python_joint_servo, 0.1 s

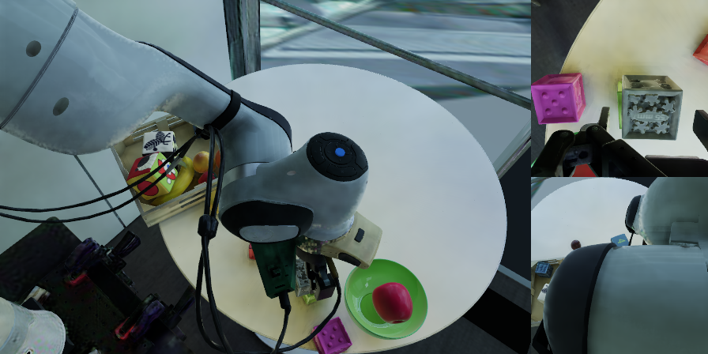R joints -14 17 -25 -126 12 140 -11, 433 -345 121, 0 0 -100, 57 82 0, 78. Camera 191 -442 758, 46 37 -81, 63 -77 0
arm.servo_j([-0.246, 0.291, -0.435, -2.203, 0.213, 2.445, -0.188])
arm.gripper.move(0.078)

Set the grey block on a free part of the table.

arm.servo_j([-0.254, 0.330, -0.421, -2.206, 0.243, 2.488, -0.208])
